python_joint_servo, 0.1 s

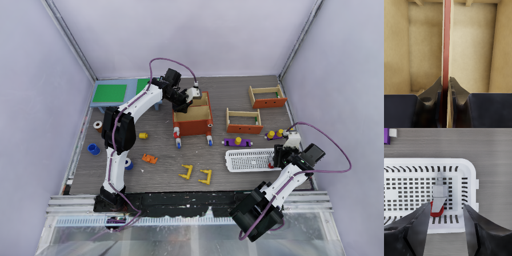R joints -52 45 27 -39 -33 -43, 173 -408 84, 71 -2 -71, 1 -100 5, 39. L joints -29 125 110 -48 29 49, 421 9 112, 11 -62 -78, -99 -11 -5, 8. Camera -164 -24 929, 51 0 -86, -1 -100 -1
right.servo_j([-0.916, 0.790, 0.469, -0.677, -0.574, -0.757])
right.gripper.move(0.039)
left.servo_j([-0.499, 2.189, 1.921, -0.837, 0.510, 0.859])
left.gripper.move(0.008)

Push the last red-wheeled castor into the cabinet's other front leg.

right.servo_j([-0.922, 0.786, 0.460, -0.697, -0.618, -0.757])
right.gripper.move(0.040)
left.servo_j([-0.501, 2.185, 1.909, -0.824, 0.486, 0.824])
left.gripper.move(0.000)
